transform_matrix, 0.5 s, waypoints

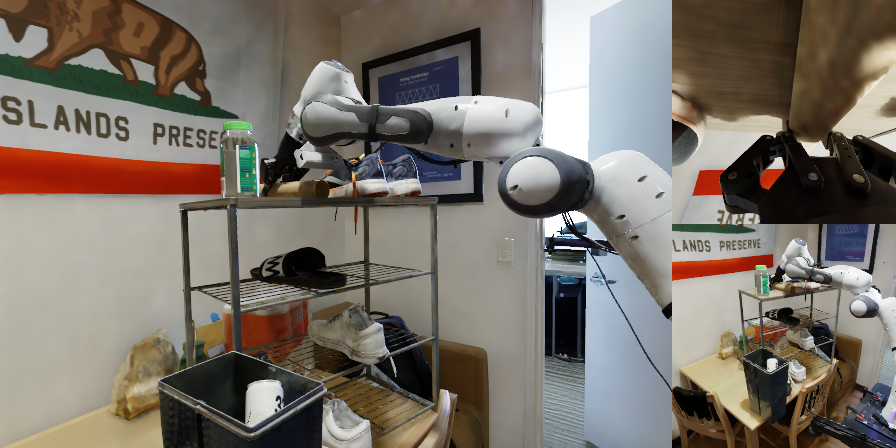R 850 21 650, 67 -8 -73, 12 99 0, 39. Camera 138 710 606, 60 -80 -4, -80 -60 -2
matrix: -0.729 0.117 0.675 0.850 0.084 0.993 -0.082 0.021 -0.680 -0.003 -0.733 0.650; gripper: 0.039

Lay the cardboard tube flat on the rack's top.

matrix: -0.729 0.115 0.675 0.850 0.082 0.993 -0.081 0.023 -0.680 -0.004 -0.733 0.651; gripper: 0.007
